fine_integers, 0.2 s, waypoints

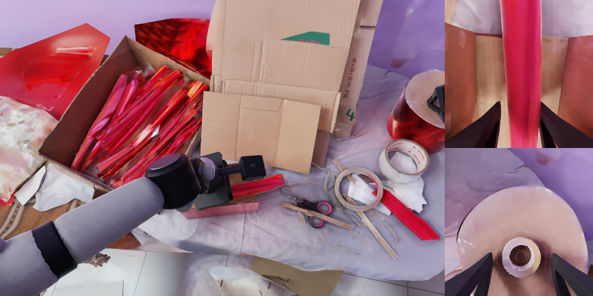R 631 -343 127, 52 8 -85, 31 -95 9, 56. L 458 85 26, 5 -21 -98, -97 -23 0, 35. Camera 260 3 664, 42 13 -90, 8 -99 -10
63126,-34322,12709,29722,5090,8623,5595,45847,8504,2590,23471,-18621,2598,3511

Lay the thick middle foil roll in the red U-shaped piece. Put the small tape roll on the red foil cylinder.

63142,-34331,12718,29701,5086,8629,5754,45875,8566,3028,23498,-18605,2601,3646
